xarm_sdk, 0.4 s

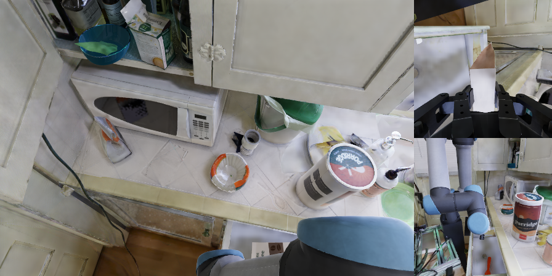R 138 -278 27, 44 67 -60, 33 49 80, 24. Camera 145 3 883, 46 -13 -88, -26 -97 0
arm.set_servo_cartesian([137.7, -278.0, 27.3, 126.5, -0.4, 146.7])
arm.set_gripper_position(241)

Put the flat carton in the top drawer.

arm.set_servo_cartesian([130.3, -262.5, -13.7, 125.0, 0.2, 148.3])
arm.set_gripper_position(2)
